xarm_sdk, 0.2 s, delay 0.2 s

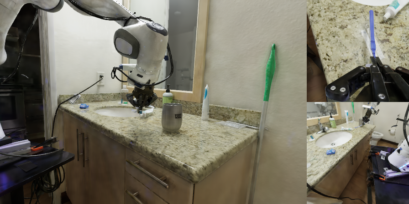R 324 -508 77, 42 37 -83, 70 -71 3, 5. Camera -279 -832 203, 91 39 -13, 40 -92 3
arm.set_servo_cartesian([323.7, -507.8, 77.3, 177.7, -34.1, 45.8])
arm.set_gripper_position(51)

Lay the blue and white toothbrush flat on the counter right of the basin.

arm.set_servo_cartesian([322.0, -489.1, 25.0, 180.2, -37.8, 40.1])
arm.set_gripper_position(0)
